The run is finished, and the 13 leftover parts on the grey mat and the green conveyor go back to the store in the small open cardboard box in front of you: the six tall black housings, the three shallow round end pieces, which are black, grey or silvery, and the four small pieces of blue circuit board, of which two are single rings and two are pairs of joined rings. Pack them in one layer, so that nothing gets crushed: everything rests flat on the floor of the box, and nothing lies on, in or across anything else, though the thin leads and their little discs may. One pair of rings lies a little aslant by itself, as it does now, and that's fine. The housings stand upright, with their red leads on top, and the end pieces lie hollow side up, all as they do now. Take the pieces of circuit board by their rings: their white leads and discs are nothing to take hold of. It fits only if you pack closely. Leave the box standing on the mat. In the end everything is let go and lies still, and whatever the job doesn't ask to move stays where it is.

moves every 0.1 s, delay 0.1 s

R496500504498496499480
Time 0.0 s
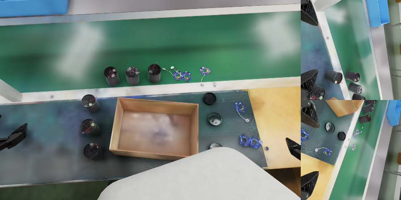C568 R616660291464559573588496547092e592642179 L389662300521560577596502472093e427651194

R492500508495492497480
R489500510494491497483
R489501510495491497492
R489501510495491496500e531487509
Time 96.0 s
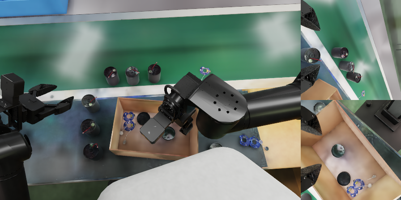C568 R520671297500600500427500569064e600597284 L426665326540562567585501448075e420651211

R515494498500495500500 L512503508499503500500
R515496497500495500500 L513503509499503500500
R515497496500495500500 L512503509499503501500
R514497496500495500500 L512503509
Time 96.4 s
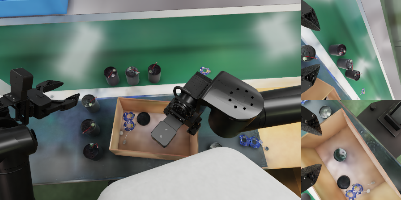C568 R526669296500600500422500563064e606593282 L431666329543563565583501445075e420650214

R515498497501495500500 L512503509499502501500
R515498497501495500500 L512503508499503500500
R515499496500495500500 L511503508499503501500
R514499497500495500500e514491490 L511503509
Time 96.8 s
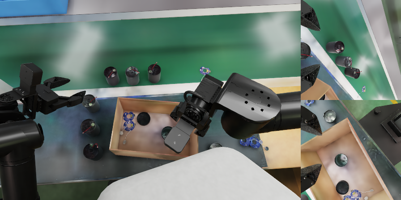C568 R531668294500600500417500556064e613591278 L435667333544564563581501442075e420650218

R514500497500495500500e513491490 L512503509499503501500
R515500496500495499500 L513504508498503500500
R515500496500495499500 L513503509499503501500
R515500496501495500500 L512503508499503501500
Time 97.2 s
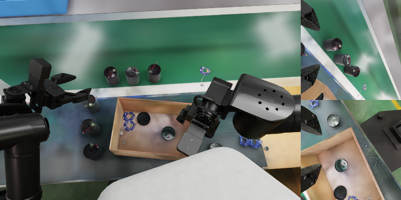C568 R537668292500600500413500550064e618589273 L440668336546565560579501439075e420649222

R515502497501495500500 L511503508
R514503496500495500500 L511503509499502501500
R514504496500495500500 L512504509498503501500
R514504497500495500500 L513504509498503501500
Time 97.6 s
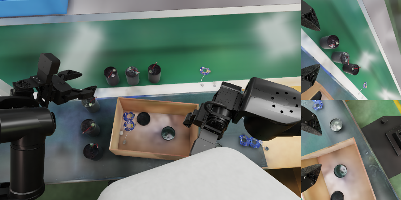C568 R542669290500600500409500542064e624588268 L445669340547567558577501436075e421648227

R514504496500495500500 L512503508499502501500
R514503497500495500500 L512503508499502501500
R514505497500495500500 L512504508498502501500
R513506498500496500500 L512503509498503502500
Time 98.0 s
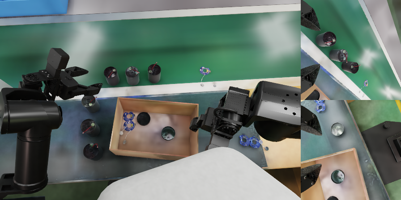C568 R548671288500600500406500534064e628587263 L450670343548568555575501434075e421647232

R513507497500496499500 L513503509498503502500
R513507497500495499500 L513503509498503502500
R513508497500495500500 L512503508498503501500
R513508497500495500500 L512503508498502501500
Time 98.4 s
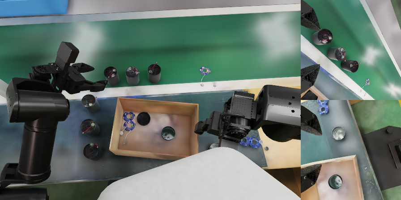C568 R552674286500600500404500527064e631587259 L454671346548571551572501431075e422645237

R513509496500495500500 L513503508498502501500
R512510497500496500500 L514503508498503502500
R512510497500496500500 L513504508498503502500
R512510496500495500500 L513504508498503502500
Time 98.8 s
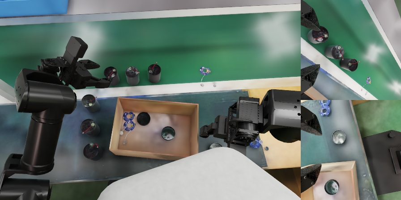C568 R557677285500600501402500519064e633588255 L459673350548573548570501429075e423643243

R512510496499495499500 L513503508498503502500
R512510497499495499500 L513502508498503501500
R511511498500495500500 L513503509498503502500
R511512497500496500500 L513503509498502502500
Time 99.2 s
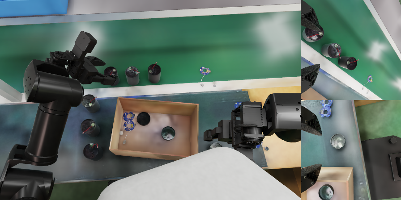C568 R561681284500600500401500511064e635588252 L463674353548576544567500426075e425641248

R511512496500496500500 L514503508498503502500
R510511496500495500500 L514503508498503502500
R510512497499495499500 L513503508498503503500
R509513498499495499500 L514503508498503503500
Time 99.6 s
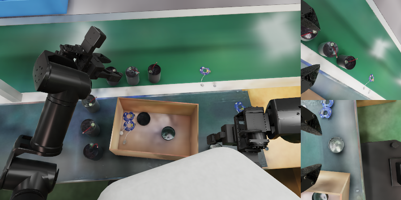C568 R565686282500600501400500504064e636589250 L468675356547578540565500424075e428638254

R508513498500495500500e501507496 L513503508498503502500
R507512497500495500500e501507496 L512503508498503502500
R505507498 L508502505
R503507500500498500500 L508502504499501502500
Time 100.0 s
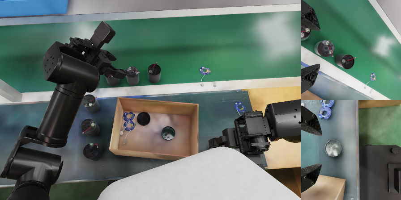C568 R567691281500600500400500496064e636591249 L473676359546581537562500422075e430635259

R503509501500497500500 L508503505498502502500
R504509500500497500500 L509503505498502502500
R503508499500497500500 L507502505
R502508499499497500500 L508503504499502502500
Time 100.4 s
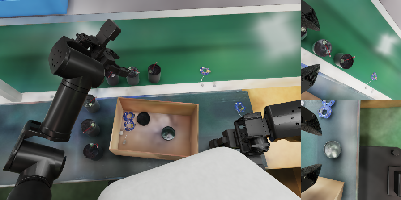C568 R568694282500600501400500492064e636591249 L475677361545583534561500420075e433633262

R501508499499497500500 L507503504499502502500e502491509
R501507500 L506502504
R501504499 L502502504499501502500
L502503503
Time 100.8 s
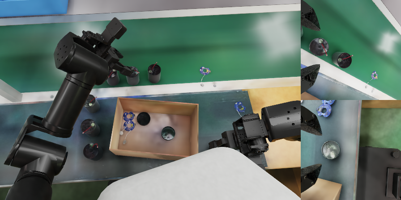C568 R569697281500600500401500489064e635592250 L478678363544584532559500419075e434631265

L505502503499501502500
L505502502
L505502502499501501500
L504502502
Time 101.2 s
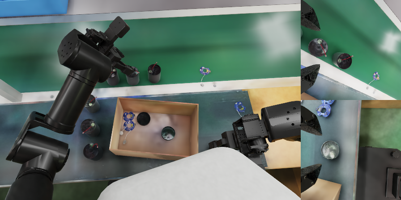C568 R569697281500600500401500489064e635592250 L479679364542585531558500419075e436629267

L503501502e498493505
L503502501499501501500e497493505
L498503502
L499504502499501502500
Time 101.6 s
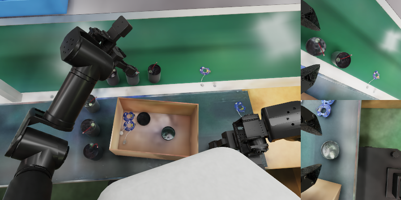C568 R569697281500600500401500489064e635592250 L481680364542586529557500418075e436627268

L502504501
L503503501
L503503501499501501500
L502503502
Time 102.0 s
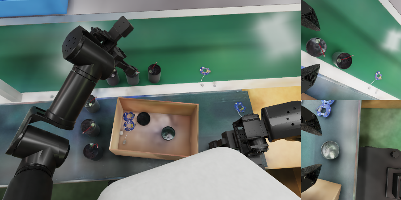C568 R569697281500600500401500489064e635592250 L481682365541587528557500418075e436626269

L502501501
L501501500
Le497496502
Le497496502
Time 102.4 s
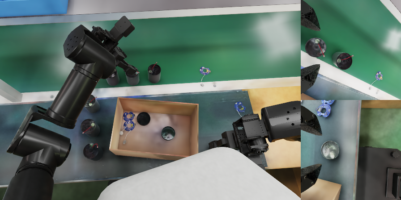C568 R569697281500600500401500489064e635592250 L482682365541587527556499417075e437626270

L497500501
hold
hold
hold
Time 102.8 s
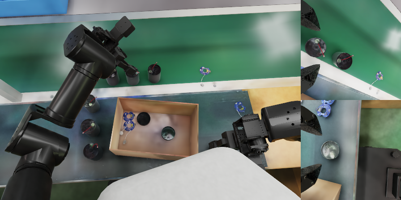C568 R569697281500600500401500489064e635592250 L481682365540587527556500417075e437625270

hold
hold
hold
hold
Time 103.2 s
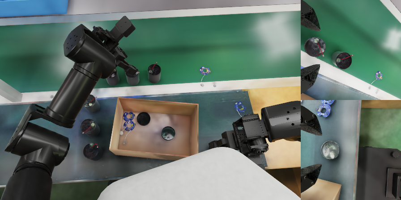C568 R569697281500600500401500489064e635592251 L481682365541587527556500417075e437625270

R500506501500499500508
R500512501500499500508
R500515499500500499506
R499515499
R499511499
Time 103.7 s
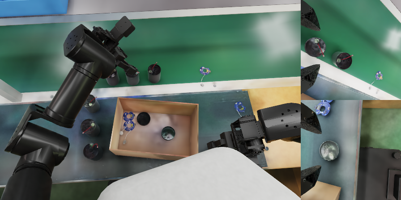C568 R569701282500600501401500488071e634594252 L481682365541587527556500417075e436625270

R500510499
R500510500
R499511499
R499510500
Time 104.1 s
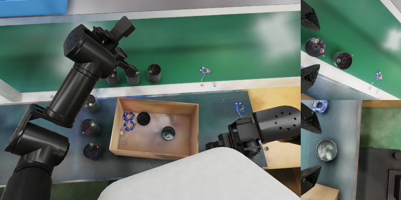C568 R569706281500600500401500488071e633595253 L481682365541587527556500417075e436625270

R500509500
R500508500
R500507500
R499506499
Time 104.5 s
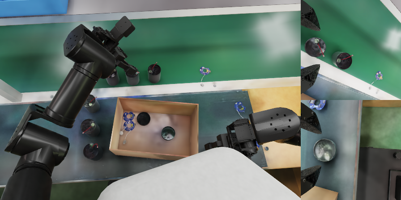C568 R569709282500600500401500488071e632597254 L481682365541587527556500417075e436625270

R500506500
R500505500
R500505500
R499504500
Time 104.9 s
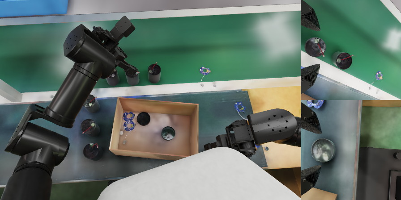C568 R569711282500600500401500488071e631597255 L481682365541587527556500417075e436625270

R499504500
R500504500
R500505500
R500504500
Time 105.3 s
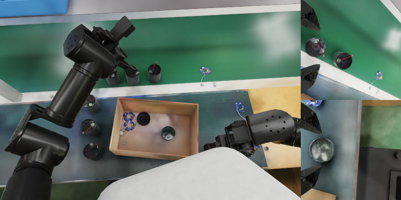C568 R569713282500600500401500488071e631598256 L481682365541587527556500417075e436625270

R499504500
R499504500
R500504500
R500504500
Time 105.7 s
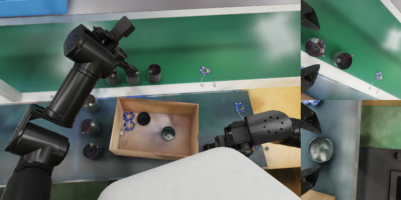C568 R569714281500600500401500488071e631599256 L481682365541587527556500417075e436625270

R500504500
R499502500
hold
Re501504497
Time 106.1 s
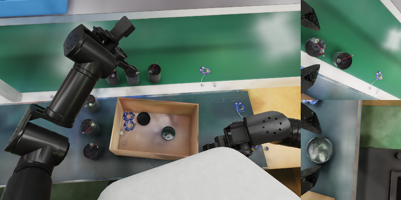C568 R569716281500600500401500488071e630599256 L481682365541587527556500417075e436625270

Re501504497
hold
hold
hold
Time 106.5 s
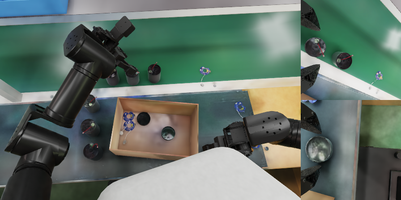C568 R568716281500600500401500488071e630600256 L481682365541587527556500417075e436625270

hold
hold
hold
hold
R500500500500500500494
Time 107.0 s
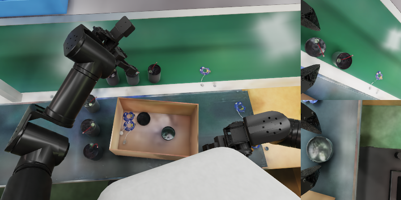C568 R568716281500600500401500488071e630600256 L481682365541587527556500417075e436625270

R500500500500500500494
R500500500500500500488
R500500500500500500488
R500500500500500500488
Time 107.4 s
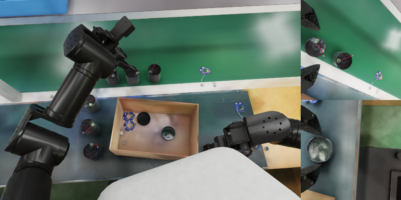C568 R568716281500600500401500488062e630600256 L481682365541587527556500417075e436625270

R500500500500500500488
R500500500500500500488
R500500500500500500494
R500500500500500500494
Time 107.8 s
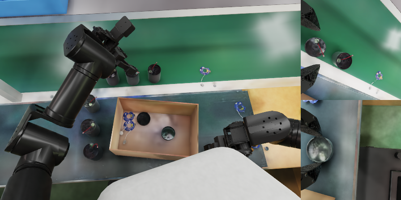C568 R568716281500600500401500488058e630600256 L481682365541587527556500417075e436625270

R500494500500500500494
R500488500500500500504
R499485501
R499484502
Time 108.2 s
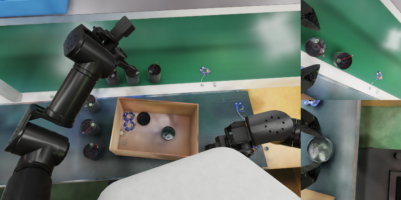C568 R569713281501600500401501489058e631599255 L481682365541587527556500417075e436625270

R499484501
R498484502
R498484502
R498484502
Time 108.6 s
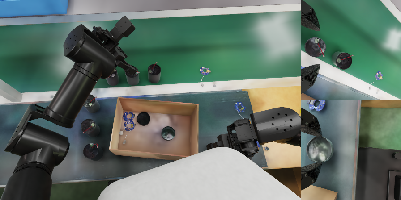C568 R569707281501600500401501489058e633597253 L481682365541587527556500417075e436625270

R498484501501501501500
R498484501
R499484501
R499484502
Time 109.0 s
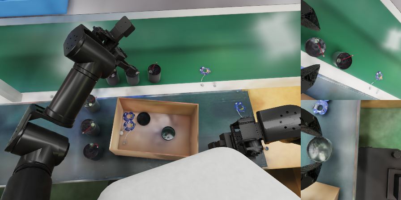C568 R569701281500600500401500490058e634595251 L481682365541587527556500417075e436625270

R499484502500501500500
R498484502
R498484502
R499485502
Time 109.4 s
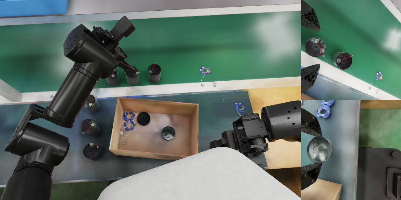C568 R569695281501600500400501491058e635593250 L481682365541587527556500417075e436625270

R498485502
R497484501501501500500
R497484501
R497485501
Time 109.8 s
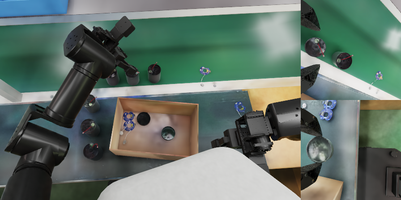C568 R569690281501600500400501491058e636591248 L481682365541587527556500417075e436625270

R496485502500501501500
R494484502
R494485502
R494485502e500502499
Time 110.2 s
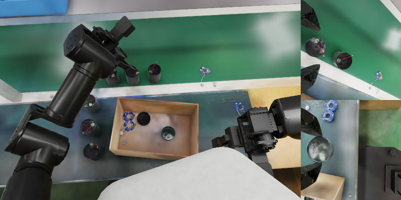C568 R567684281500600499400500493058e636590248 L481682365541587527556500417075e436625270

R492486502e500503500
R490488500500501500500
R489489499
R488489500
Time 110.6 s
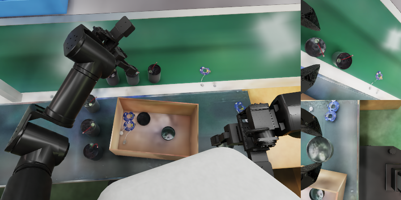C568 R565679281501600500400501494058e636590249 L481682365541587527556500417075e436625270

R486491501501500501500
R485492501
R485492500500500500500
R486492502
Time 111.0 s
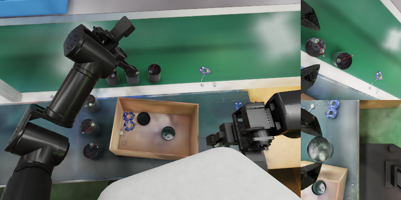C568 R560675281501600500400501495058e635590251 L481682365541587527556500417075e436625270

R485494501501500501500
R484496501
R484497500500501500500
R484497500
